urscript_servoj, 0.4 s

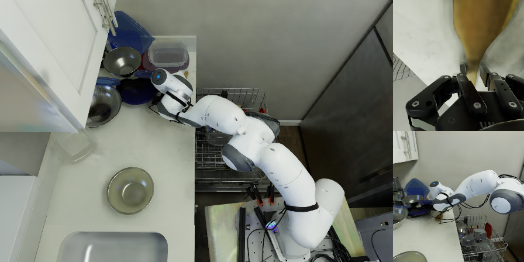R joints 45 54 -12 -64 -17 129 75, 694 450 17, 39 -17 -90, 41 91 1, 29. Camera -108 419 1123, 46 -4 -89, -9 -100 0
servoj([0.7931, 0.9447, -0.2051, -1.1149, -0.3038, 2.2522, 1.3052])
rq_move(171)

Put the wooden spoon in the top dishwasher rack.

servoj([0.9002, 0.7586, -0.2293, -1.3712, -0.3476, 2.2894, 1.3970])
rq_move(255)
